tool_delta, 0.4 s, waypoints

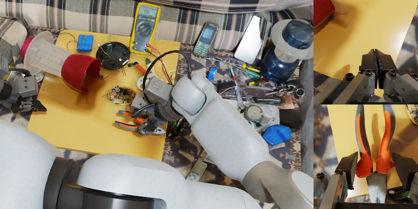R -48 1032 522, -44 88 19, 39 0 92, 50. L -332 1001 555, 48 87 11, 22 0 -97, 4. Camera 1121, 0 87 50, 100 0 0

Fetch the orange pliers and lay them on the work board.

R587499572527499451489 L500500500500500500499
